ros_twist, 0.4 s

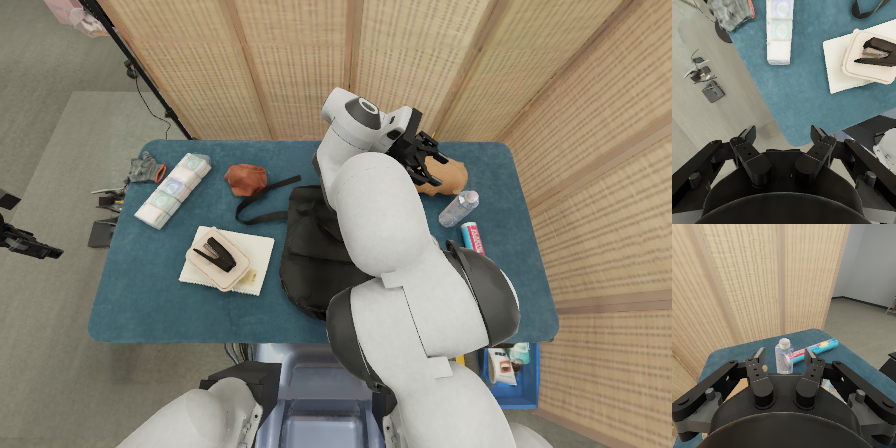R 618 -254 242, -26 -90 -36, -96 29 -1, 62. L 341 656 250, 0 0 -100, -36 -93 0, 85. Camera 224 -11 835, 36 2 -93, 8 -100 1

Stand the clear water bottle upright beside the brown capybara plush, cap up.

finished: true
